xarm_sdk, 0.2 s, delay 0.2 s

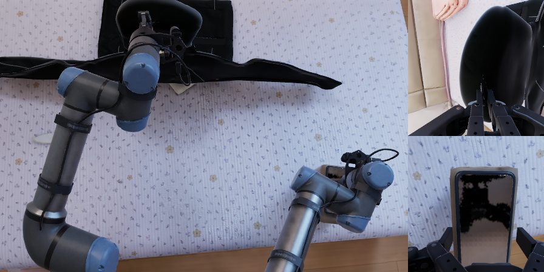R 347 -703 170, 0 0 -100, -21 -98 0, 87. L 803 -126 520, 76 -1 -64, -64 1 -77, 9. Camera 221 -215 1497, 25 -4 -97, -8 -100 2
right.set_servo_cartesian([347.4, -702.9, 169.7, -179.9, 0.1, -12.0])
right.set_gripper_position(845)
left.set_servo_cartesian([802.8, -126.4, 520.0, -130.1, -0.1, -90.7])
left.set_gripper_position(92)

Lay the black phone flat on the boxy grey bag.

right.set_servo_cartesian([347.6, -695.7, 253.8, -180.0, -0.1, -12.0])
right.set_gripper_position(850)
left.set_servo_cartesian([802.9, -126.4, 519.8, -130.2, -0.2, -90.7])
left.set_gripper_position(3)
